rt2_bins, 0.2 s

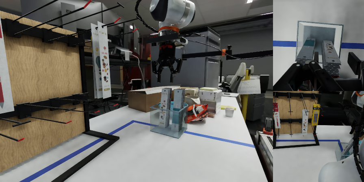R 424 -200 226, -2 21 -98, 100 2 -2, 53. Camera 191 398 267, 54 -83 -13, -84 -54 -2

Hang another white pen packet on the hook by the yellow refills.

0 129 127 123 129 128 126 98
